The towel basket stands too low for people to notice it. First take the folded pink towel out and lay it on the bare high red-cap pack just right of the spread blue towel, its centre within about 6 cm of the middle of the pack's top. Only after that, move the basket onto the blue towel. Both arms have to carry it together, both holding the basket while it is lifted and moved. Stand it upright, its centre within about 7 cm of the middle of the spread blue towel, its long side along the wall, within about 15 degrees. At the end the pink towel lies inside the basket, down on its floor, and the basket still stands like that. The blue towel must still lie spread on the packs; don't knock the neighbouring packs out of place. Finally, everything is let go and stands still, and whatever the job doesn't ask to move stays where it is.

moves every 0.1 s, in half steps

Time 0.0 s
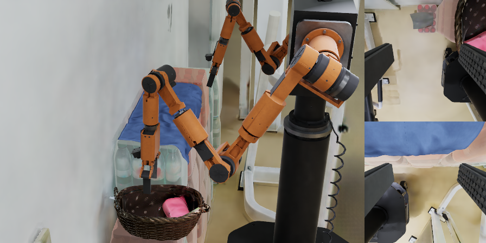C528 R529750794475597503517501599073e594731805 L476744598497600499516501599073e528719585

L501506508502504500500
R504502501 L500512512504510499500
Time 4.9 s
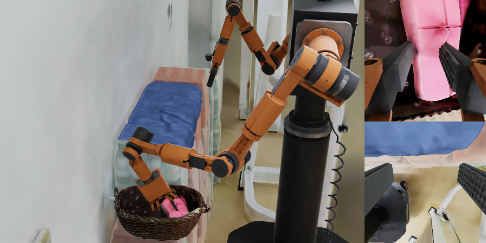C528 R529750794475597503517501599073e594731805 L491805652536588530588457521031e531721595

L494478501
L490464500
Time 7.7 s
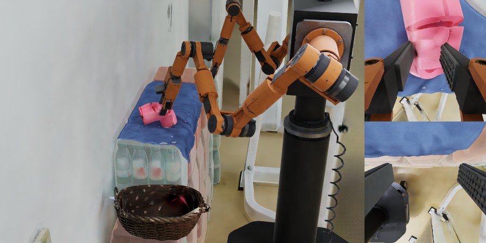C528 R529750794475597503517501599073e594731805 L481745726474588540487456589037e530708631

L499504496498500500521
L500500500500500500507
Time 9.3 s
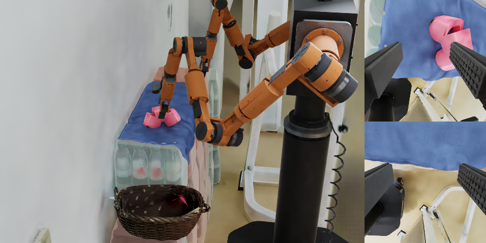C528 R517737775479597510501490599073e566720795 L481736702484590540499459591056e520706612

R431470404511482494500 L463508368497526492500
R430476400511482494500 L461510369497526492500
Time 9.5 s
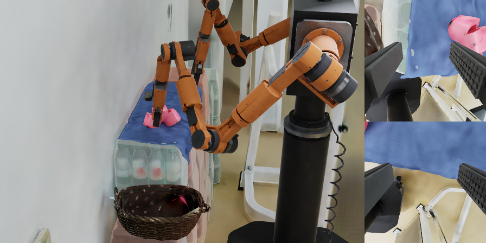C528 R511735765482597513494486599073e558715788 L477736689491591541508460591056e517706601

R430476400511482496500 L461512369497526492500
R432476400511482494495 L462526373497524492500
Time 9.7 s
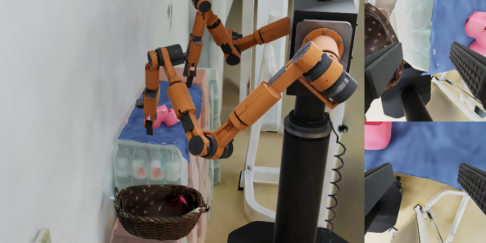C528 R503733755483597516487482598072e551710780 L473738675497591541517460590056e515705591

R432476400511482494495 L463540376497524492500
R431476402511484496495 L465558386497522492500
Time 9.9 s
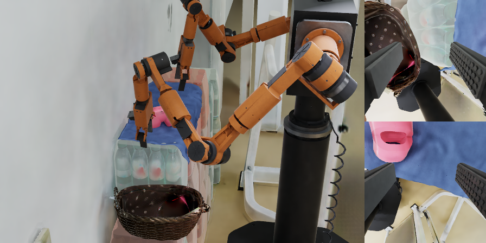C528 R496730745484597519481478596068e545703771 L469743663503592539525461589056e514703582

R431476402511484496500 L466570394497520494500
R438478409511484494500e471440403 L468584404497518494500
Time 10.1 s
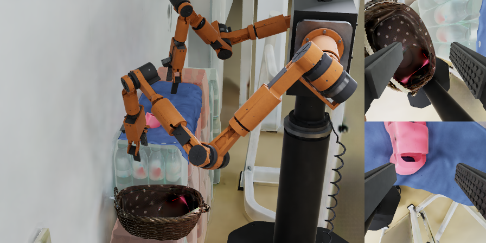C528 R489728735485596522475475593068e541697762 L465751652508592538532462587056e514703576

R445480416509486494500e482446404 L469592412497516494500e511508470
R463486439506490497500 L471594416499514494500e509506480
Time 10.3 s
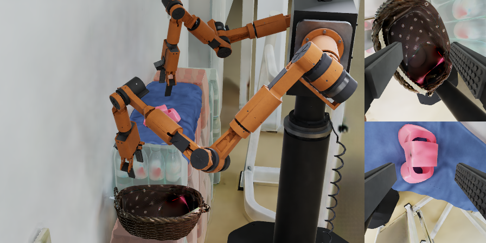C528 R484726727485596524470472591068e540692753 L462760643512592537537462585056e515703573

R478490463504494499500 L472596418499514494500
R491496483 L472590421497514494500
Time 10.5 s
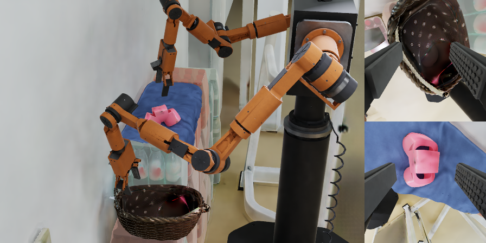C528 R482725724485596525468471590068e540690748 L459772634516592535540461583056e515703571

R497500496 L473582427497514494500
L481554450500508498500
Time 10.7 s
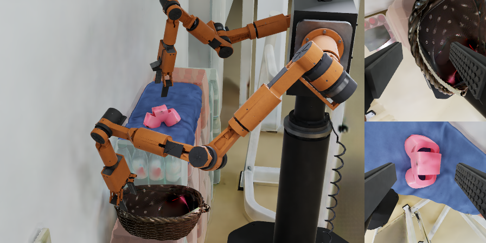C528 R481726724484596525468471590068e540690747 L457779627519592534544461581056e514701572

L489532471500504498500
L496516489
